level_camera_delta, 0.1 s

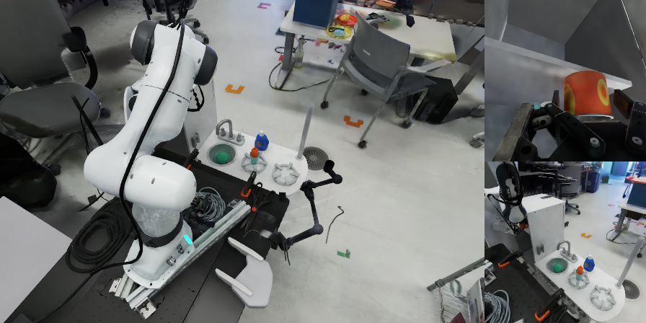R -392 906 1025, -4 71 70, -100 0 -6, 77. Camera 1154, 0 78 62, 100 0 0

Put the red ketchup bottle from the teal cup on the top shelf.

R499499500501499500501
